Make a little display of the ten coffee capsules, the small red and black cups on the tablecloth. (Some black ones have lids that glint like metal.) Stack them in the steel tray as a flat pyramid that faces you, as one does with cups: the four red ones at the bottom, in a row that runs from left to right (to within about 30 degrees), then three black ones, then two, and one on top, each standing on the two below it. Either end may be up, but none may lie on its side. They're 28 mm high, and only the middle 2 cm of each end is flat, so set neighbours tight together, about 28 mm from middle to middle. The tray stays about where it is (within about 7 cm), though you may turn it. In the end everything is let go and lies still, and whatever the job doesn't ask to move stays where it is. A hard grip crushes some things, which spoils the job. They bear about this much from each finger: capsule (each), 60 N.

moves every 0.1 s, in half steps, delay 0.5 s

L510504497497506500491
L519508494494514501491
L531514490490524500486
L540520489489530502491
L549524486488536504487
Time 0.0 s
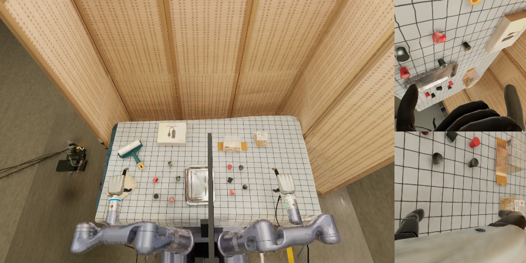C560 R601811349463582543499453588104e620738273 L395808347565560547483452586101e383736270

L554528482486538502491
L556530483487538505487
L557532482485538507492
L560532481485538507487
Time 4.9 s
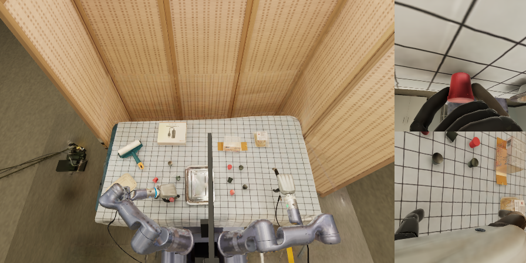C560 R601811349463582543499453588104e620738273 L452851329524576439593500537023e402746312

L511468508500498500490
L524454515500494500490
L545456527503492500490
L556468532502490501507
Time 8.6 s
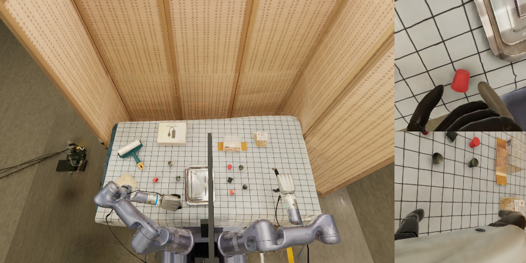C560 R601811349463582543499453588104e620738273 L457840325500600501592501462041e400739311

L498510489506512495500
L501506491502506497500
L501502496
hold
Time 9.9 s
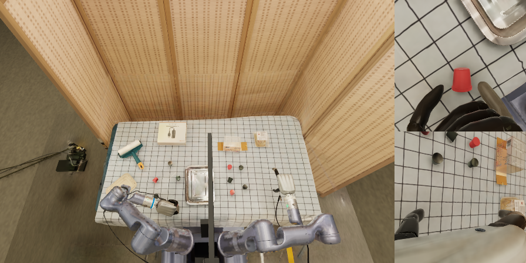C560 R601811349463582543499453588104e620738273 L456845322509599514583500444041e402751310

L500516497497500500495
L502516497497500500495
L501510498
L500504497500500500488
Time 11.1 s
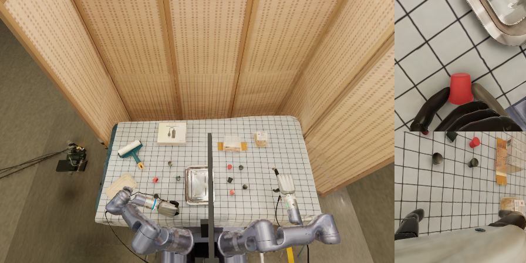C560 R601811349463582543499453588104e620738273 L456852322509599514583500444023e406759308

hold
hold
L501494498
L501488498
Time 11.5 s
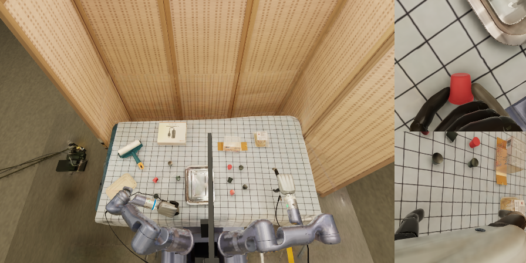C560 R601811349463582543499453588104e620738273 L456852322509599514583500444023e406759308

L504476505496496502490
L508466513494492505490
L515464520486482510490
L520468527481476513490
L525472530479474512490
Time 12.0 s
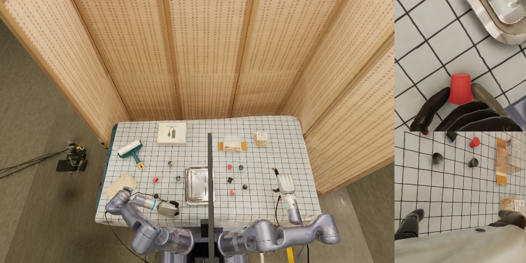C560 R601811349463582543499453588104e620738273 L456852321509599513583500444023e405758308

L527476531479472512490
L530482531477472511490
L530484534476472510490
L532486535474472509490
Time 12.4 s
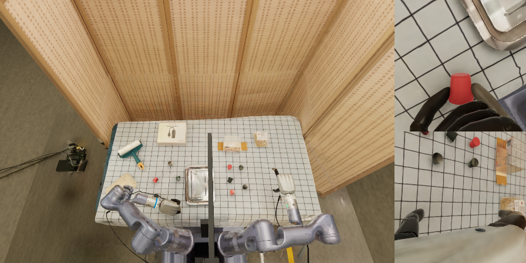C560 R601811349463582543499453588104e620738273 L459846322504600505588499452023e403748311

L535486534475472507490
L536488533477472505490
L535490530475472504490
L534492532474472501490
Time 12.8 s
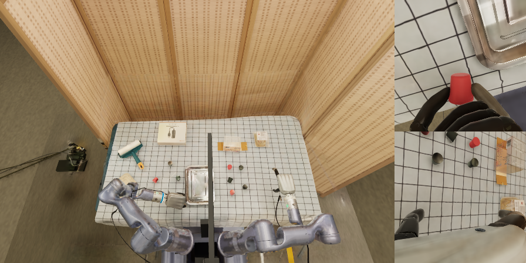C560 R601811349463582543499453588104e620738273 L464842326496599486595499470023e404739316

L537492531474474499490
L537494531474474499490
L538496532474474499490
L537498531473472496490
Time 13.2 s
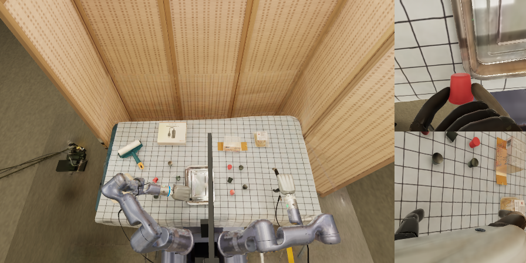C560 R601811349463582543499453588104e620738273 L471840332496594466600500490023e409734320

L538498529475472494490
L538498529476472493490
L540498531476474493490
L538500529475474490490
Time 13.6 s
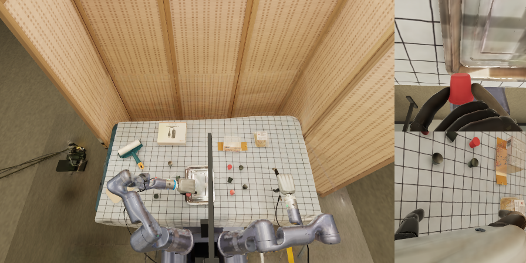C560 R601811349463582543499453588104e620738273 L478839337505585448599500510023e414734324

L538502529476474488490
L538504527475472487490
L538504527476472485490
L538504527479472485490
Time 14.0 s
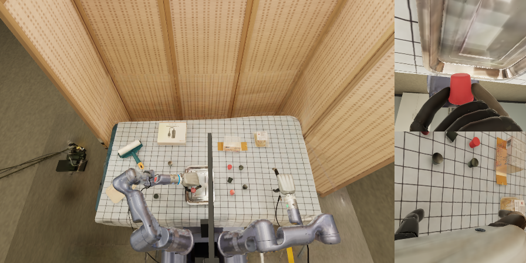C560 R601811349463582543499453588104e620738273 L485838342520573435595501530023e419736326

L535506527479472485490
L522502518487484491490
L518504516490486490490
L523504516486484488490
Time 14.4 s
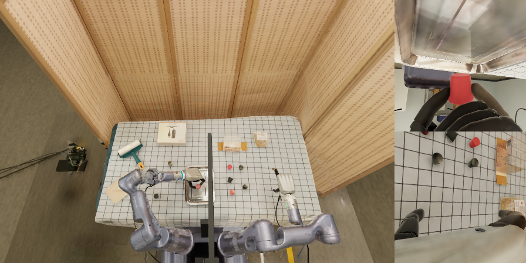C560 R601811349463582543499453588104e620738273 L493839347539557428587501548023e423742327

L521506515488484489490
L515502510494490491490
L510502510496490492490
L510502510493490493490
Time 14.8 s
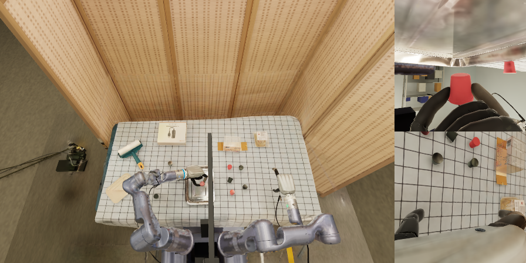C560 R601811349463582543499453588104e620738273 L498840352555544429579501561023e426748326

L513504509493490493490
L512504511493490493490
L513504509493490493490
L509502509497492493490
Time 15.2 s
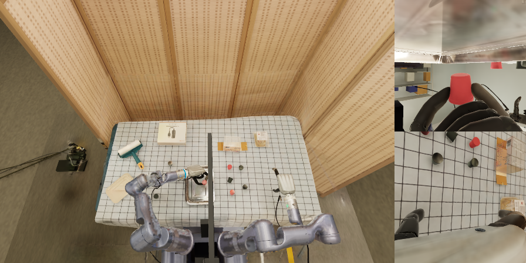C560 R601811349463582543499453588104e620738273 L502841354563536432573501568023e427753325

L505498503
L500496503
L502496504
L499496504
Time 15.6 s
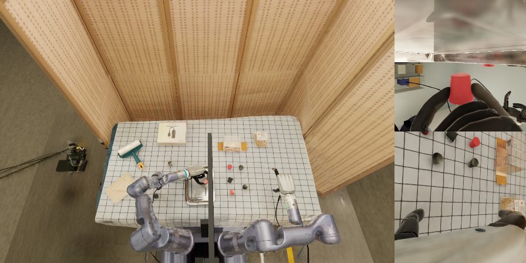C560 R601811349463582543499453588104e620738273 L504843355570529434568501573023e428756324

L499496504
hold
hold
hold
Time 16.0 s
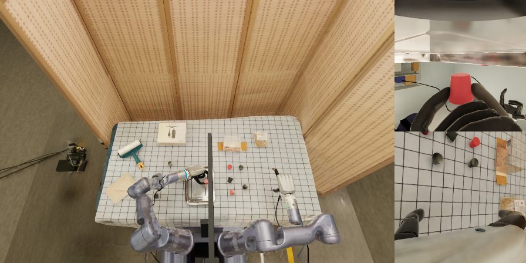C560 R601811349463582543499453588104e620738273 L505843356572527436567501575023e429758323

L500512500
L500520500
L502522494
L502518494499502502506
L501516496
L501516496
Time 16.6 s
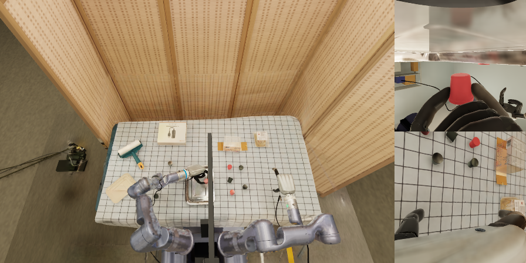C560 R601811349463582543499453588104e620738273 L505843357572527436566500575023e429759323

L501512496
L501512496
L501512496
L502510494500502500514
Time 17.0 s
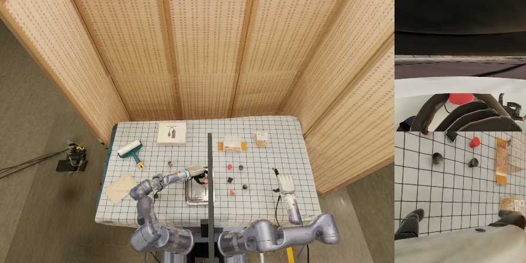C560 R601811349463582543499453588104e620738273 L505846357572527436566500575023e431762322

L502506494
L501504496500500500496
L501504496497500500495
L501502498497500500504
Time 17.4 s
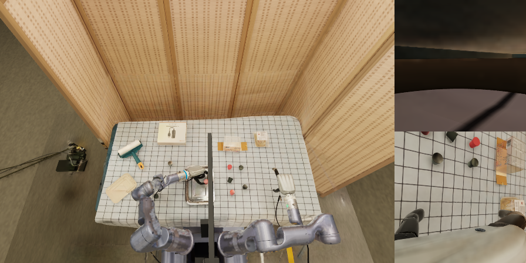C560 R601811349463582543499453588104e620738273 L504848357572527436566500575023e432764321

L501502498500502500505
L502500497500502500521
L500500497500500500521
L499500502500500500513
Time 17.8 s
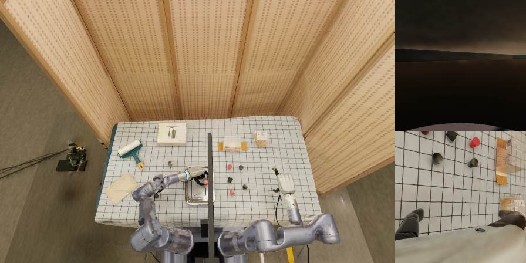C560 R601811349463582543499453588104e620738273 L505849356572527436566500575025e433766320

L499498504500498500505
hold
hold
hold
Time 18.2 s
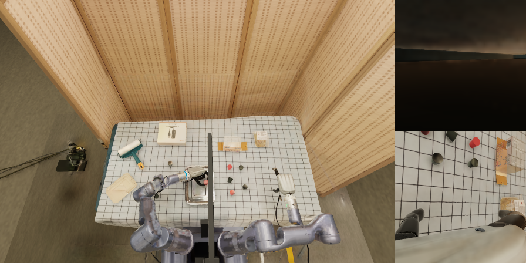C560 R601811349463582543499453588104e620738273 L505849356571527435567500574036e433766320

hold
hold
hold
hold
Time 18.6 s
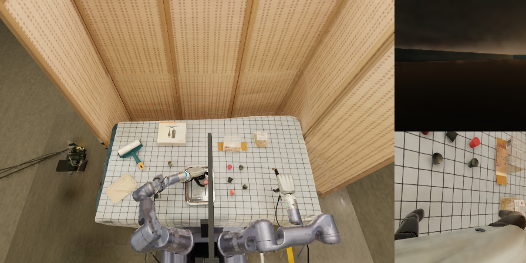C560 R601811349463582543499453588104e620738273 L505849356572527436567501574041e433765320

hold
L500490500
L500478500
L489470502500494500500
L478470504500488500500
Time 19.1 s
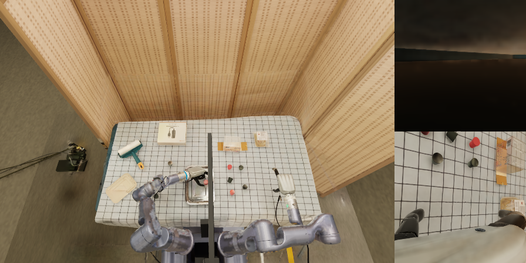C560 R601811349463582543499453588104e620738273 L505849356572527436566501575041e432765321

L462472505500474500500
L452476505500466500500
L442480506496460499500
L435482508497458500500
L432486506497458500500
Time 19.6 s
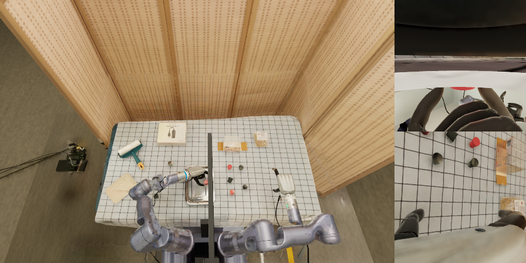C560 R601811349463582543499453588104e620738273 L504845356573528437565500576041e428760322

L433488504496458499500
L432490503498458499500
L430492505498458499500
L428496505498458499500
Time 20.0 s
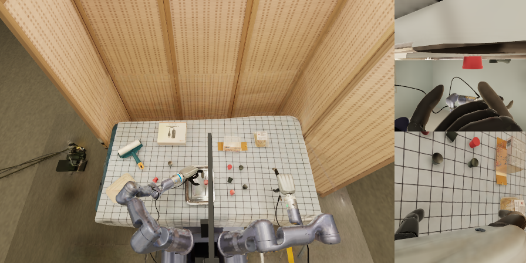C560 R601811349463582543499453588104e620738273 L495840356584530455547499588041e413756316

L429496506498458499500
L429498503499458502500
L430498505499460502500
L432500503500460500500
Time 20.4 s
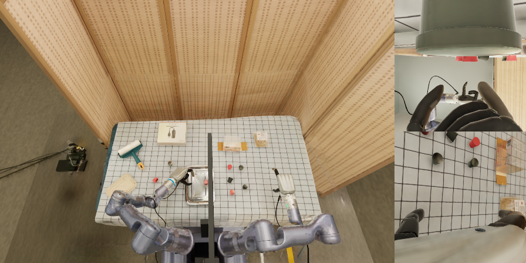C560 R601811349463582543499453588104e620738273 L482838357593531480521500598041e402757306

L429500503500460500500
L430502502497460500500
L429502503499460502500
L430504502499460502500
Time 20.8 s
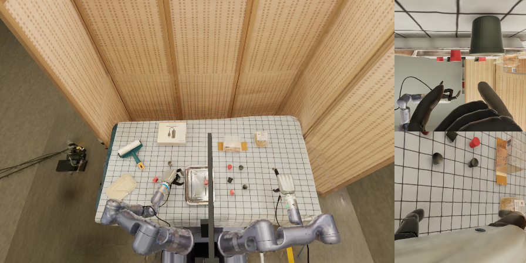C560 R601811349463582543499453588104e620738273 L468838358594532506493500600041e398760297

L431506500499460502500
L433508501500460500500
L434508503500460500500
L458506500499476502500
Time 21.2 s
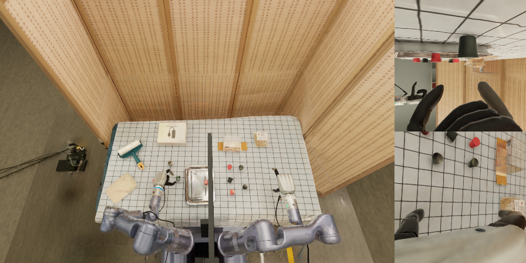C560 R601811349463582543499453588104e620738273 L454838359589534532466500594041e397763290

L466506500497480500500
L463508501497478500500
L460508501500476500500
L473506500500484500500
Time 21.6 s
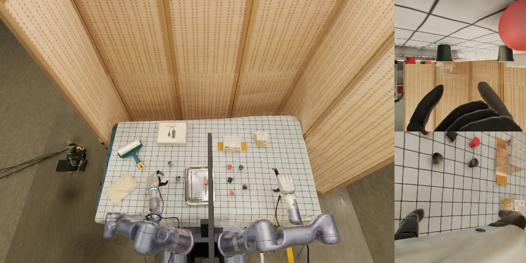C560 R601811349463582543499453588104e620738273 L440839360576534555442500581041e398768286

L478506499500488500500
L481506499500488500500
L482508497500488500500
L486506500500490500500
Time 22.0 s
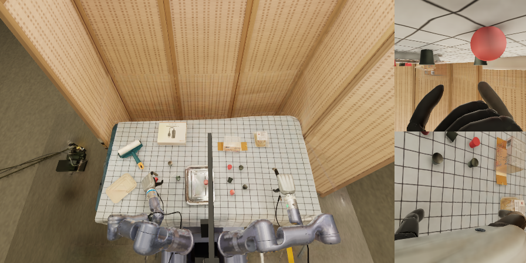C560 R601811349463582543499453588104e620738273 L432840361566536566430500571041e400771284

L486506500499490502500
L486506500499490502500
L487504501500490500500
L492502501
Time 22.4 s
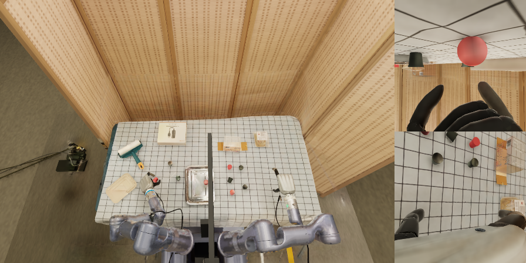C560 R601811349463582543499453588104e620738273 L428841361560536571424500564041e402773283

hold
hold
hold
hold
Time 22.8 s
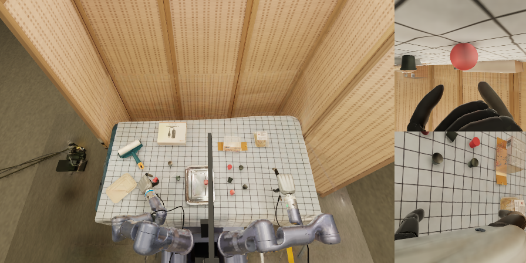C560 R601811349463582543499453588104e620738273 L425842361555536575419500559041e404775283

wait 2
L500516500
L502532501
L504538501
L506534502
L504526501500502500495
L506518499500502500495
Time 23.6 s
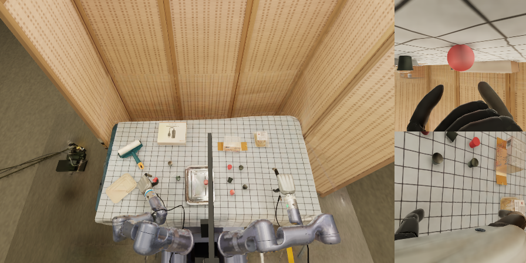C560 R601811349463582543499453588104e620738273 L424843361553536576418500557041e405776283

L503510500500502500487
L503504500500502500488
L502500501500502500478
L502500501500502500484
